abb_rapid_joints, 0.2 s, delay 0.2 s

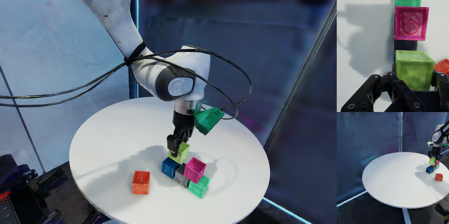R joints -25 30 4 -113 -3 143 -109, 568 -222 129, -1 0 -100, -100 -1 1, 54. Camera 189 -421 509, 73 50 -47, 60 -79 9
MoveAbsJ [-25.2,30.3,3.9,-113.1,-3.1,143.0,-109.3], vmax, fine, tool0;
g_MoveTo 54.2;

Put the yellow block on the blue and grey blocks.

MoveAbsJ [-25.6,34.9,3.5,-111.6,-3.6,146.3,-109.7], vmax, fine, tool0;
g_MoveTo 13.6;
